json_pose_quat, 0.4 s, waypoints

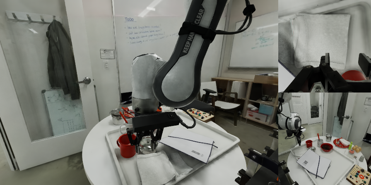R 439 295 127, -1 1 -100, 27 96 0, 50. Camera 132 481 442, 85 -46 -25, -48 -88 -3
{"arm": {"position": [0.439, 0.295, 0.127], "rotation": [0.003, -0.135, -0.991, -0.003], "gripper": 0.050}}

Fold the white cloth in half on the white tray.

{"arm": {"position": [0.450, 0.315, 0.051], "rotation": [-0.002, -0.137, -0.991, 0.002]}}
